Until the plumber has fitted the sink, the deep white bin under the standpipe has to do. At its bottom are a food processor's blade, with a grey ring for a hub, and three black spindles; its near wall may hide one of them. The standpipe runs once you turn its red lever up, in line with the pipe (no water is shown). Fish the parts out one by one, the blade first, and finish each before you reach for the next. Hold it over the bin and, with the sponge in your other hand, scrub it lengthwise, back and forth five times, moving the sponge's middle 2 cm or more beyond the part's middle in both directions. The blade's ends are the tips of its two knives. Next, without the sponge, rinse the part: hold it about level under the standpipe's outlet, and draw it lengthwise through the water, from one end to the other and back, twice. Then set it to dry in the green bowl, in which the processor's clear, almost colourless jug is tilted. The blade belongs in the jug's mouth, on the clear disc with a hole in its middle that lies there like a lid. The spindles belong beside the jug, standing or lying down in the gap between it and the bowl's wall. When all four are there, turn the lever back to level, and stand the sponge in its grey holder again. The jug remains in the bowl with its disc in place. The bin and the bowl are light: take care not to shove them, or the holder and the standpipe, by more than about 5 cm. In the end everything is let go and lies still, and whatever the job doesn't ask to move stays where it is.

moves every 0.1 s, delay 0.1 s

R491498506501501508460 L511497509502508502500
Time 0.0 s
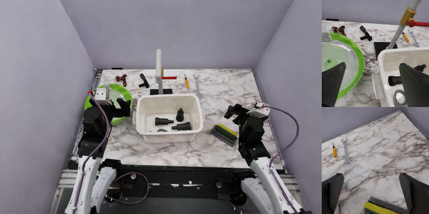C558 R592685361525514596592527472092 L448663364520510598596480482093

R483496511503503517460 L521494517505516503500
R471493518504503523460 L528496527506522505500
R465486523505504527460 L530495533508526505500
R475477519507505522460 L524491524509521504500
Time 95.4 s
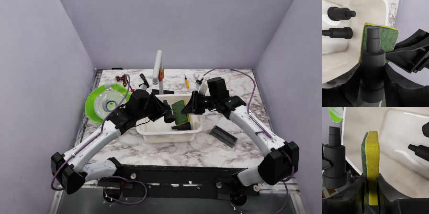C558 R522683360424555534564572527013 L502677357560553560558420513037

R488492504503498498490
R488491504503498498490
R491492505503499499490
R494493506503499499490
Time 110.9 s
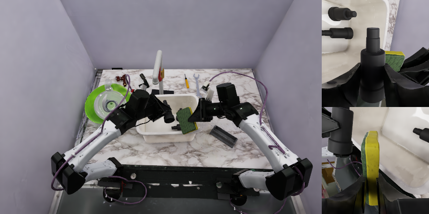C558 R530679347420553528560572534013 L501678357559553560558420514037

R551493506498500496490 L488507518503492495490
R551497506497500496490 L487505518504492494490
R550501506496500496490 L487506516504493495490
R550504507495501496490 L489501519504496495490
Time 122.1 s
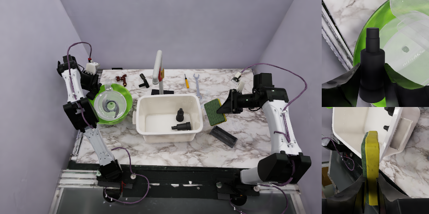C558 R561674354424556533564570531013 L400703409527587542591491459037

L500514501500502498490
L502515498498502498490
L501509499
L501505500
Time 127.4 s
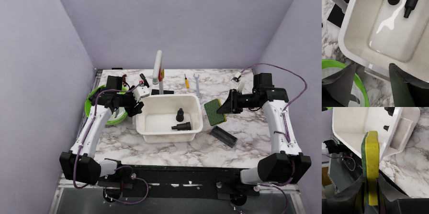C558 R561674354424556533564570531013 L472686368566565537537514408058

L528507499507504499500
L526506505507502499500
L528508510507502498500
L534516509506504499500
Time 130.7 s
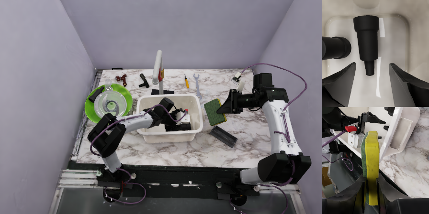C558 R561674354424556533564570531013 L519726359573568509502511401058

L504495507502497499500
L504495505
L503495504
L503496502
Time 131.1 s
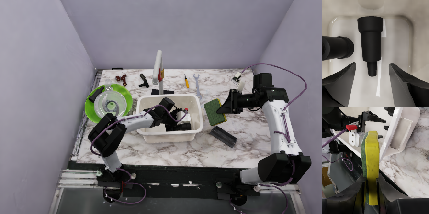C558 R561674354424556533564570531013 L519726361573568512505512401058

L501498501
hold
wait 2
L506504502502500499500
L513508505504499499500
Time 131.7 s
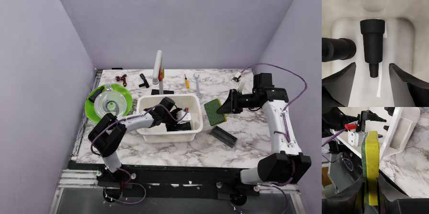C558 R561674354424556533564570531013 L520725361573567512505513401058

L516513505503499499500
L514516505
L510513505
L507507506
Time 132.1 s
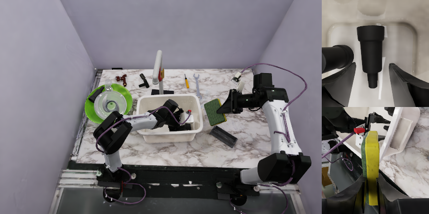C558 R561674354424556533564570531013 L524730362573568513505514401058

L507504505
L506504503
L505506502500500500500
L504507501
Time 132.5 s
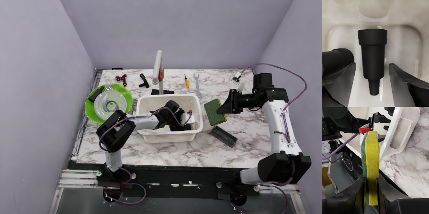C558 R561674354424556533564570531013 L525732363573567514505515401058

L503507501
L502506500
L502503500
hold
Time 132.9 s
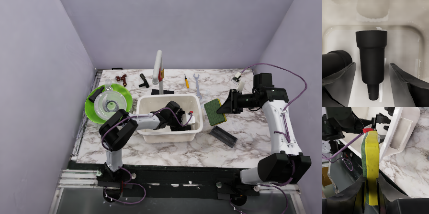C558 R561674354424556533564570531013 L526734363573567514505514401058

hold
L499502500
L499502500
L499502499
L499502499
L499502499
L499502499
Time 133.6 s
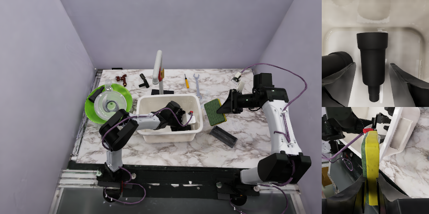C558 R561674354424556533564570531013 L527734363573567514505515401058

L499502499
L499502499
L499502499
L499501499
L499501499
L499501499
L499501499
L499501499
hold
L499501499
L499501499
hold
L499501499
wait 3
L499501499499500501460
L499501499499500501460
L490493495497500502460
L481486490495499504464
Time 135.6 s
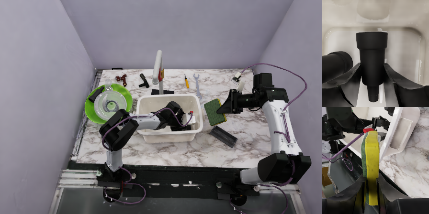C558 R561674354424556533564570531013 L527734363573567514506515401037

L479471492494495502464
L480457494493491500464
L486449500495488497490
L491444508496485495490
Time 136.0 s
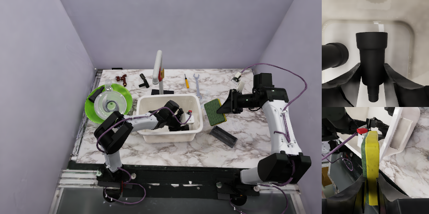C558 R561674354424556533564570531013 L522728359571569513509509401037

L495441515497482494490
L499437519498480492490
L498447517500484493490
L499446517500483492490
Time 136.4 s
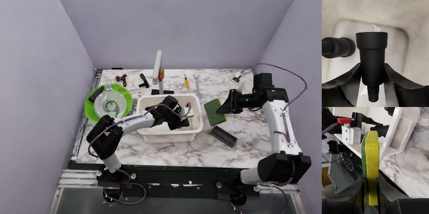C558 R561674354424556533564570531013 L522718361571568519522505403037

L499444517500482492490
L501440518500480491490
L504432518501479489490
L506429516501479488490
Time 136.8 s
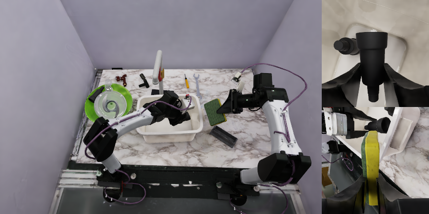C558 R561674354424556533564570531013 L522708364570566529537501407037

L505434514501480489490
R497499506500506502490 L508435511501481489490
R495498512500511504490 L508436509501482489490
R494497515501514505490 L508438509502483489490
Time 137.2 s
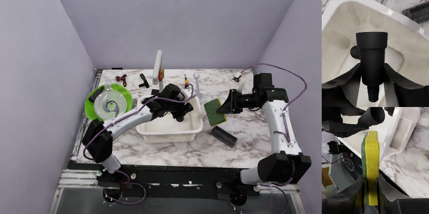C558 R561675354424555533564571529013 L525694368569561540553497415037

R493495517502516506490 L509437509502483488490
R492495518503517506490 L510439508502484488490
R492496516503515505490 L509446507502486489490
R491497518503517506490 L506462507502489492490
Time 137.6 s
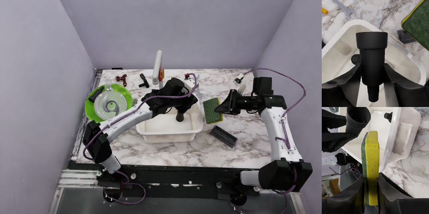C558 R558675356426551544562576517013 L530676369569552551564491423037

R490498520503520507490 L501479507501492496490
R488500521503523508490 L499490506500495499490
R488499522504525510490 L499490506501497499490
R488496526506527511490 L500486505502498498490
